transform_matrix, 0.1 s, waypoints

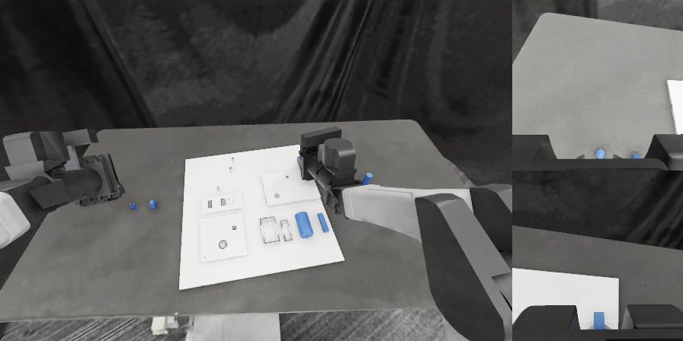R 571 -168 25, 90 21 -37, 23 -97 0, 9. L 459 328 94, 70 12 -70, 17 -99 0, 32. Camera 157 -11 544, 61 -2 -79, -6 -100 -2
right matrix: 0.363 0.228 0.904 0.571 0.086 -0.974 0.211 -0.168 0.928 0.001 -0.373 0.025; gripper: 0.009
left matrix: 0.693 0.166 0.701 0.459 0.119 -0.986 0.115 0.328 0.711 0.004 -0.704 0.094; gripper: 0.032

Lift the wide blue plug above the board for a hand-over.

right matrix: 0.362 0.213 0.907 0.569 0.083 -0.977 0.196 -0.166 0.928 0.004 -0.371 0.050; gripper: 0.000
left matrix: 0.694 0.163 0.702 0.459 0.121 -0.987 0.110 0.328 0.710 0.009 -0.704 0.094; gripper: 0.033
